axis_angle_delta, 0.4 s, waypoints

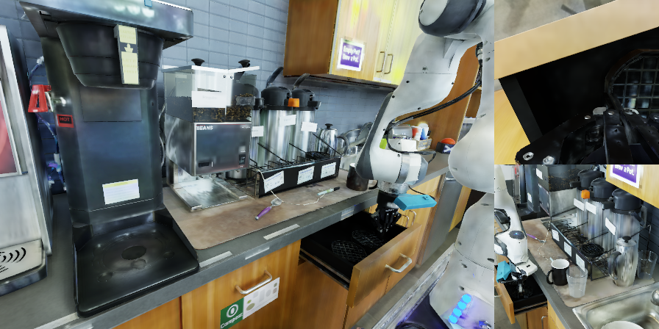R 272 -224 54, 0 2 -100, 32 95 1, 2. Camera -17 631 504, 75 -60 -27, -61 -79 5

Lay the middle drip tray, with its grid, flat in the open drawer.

position: 0.1 0.0 0.0; rotation: -0.32 -0.35 0.88 0.1; gripper: 1.7
